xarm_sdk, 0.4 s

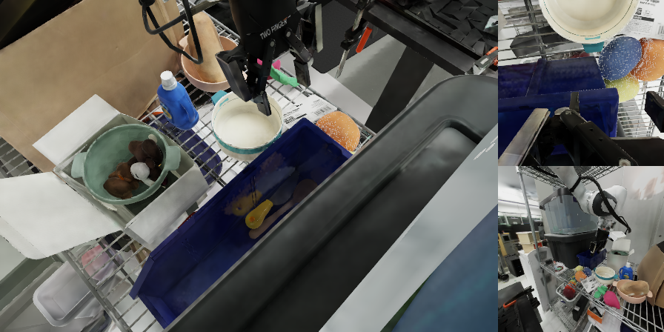R 714 11 174, -2 34 -94, -100 2 3, 64. Camera 938 208 546, -28 -35 -89, -76 65 -1
arm.set_servo_cartesian([713.6, 10.8, 173.7, 178.0, 20.1, -91.7])
arm.set_gripper_position(642)

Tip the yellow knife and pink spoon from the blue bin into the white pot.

arm.set_servo_cartesian([700.6, 53.6, 200.4, 179.9, 30.0, -85.2])
arm.set_gripper_position(639)
